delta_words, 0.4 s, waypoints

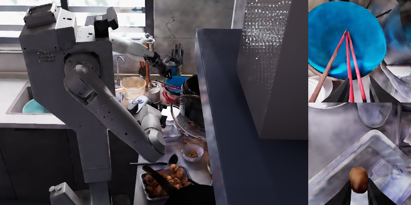R 53 1280 1617, 35 86 37, 86 -14 -50, 21. L 101 1120 1937, 54 82 20, 52 -13 -84, 25. Camera 1356, 0 56 83, 100 0 0

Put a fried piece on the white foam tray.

R right 7 down 23 away 5 tipaway 0 close 2 L right 0 tipleft 1 open 1
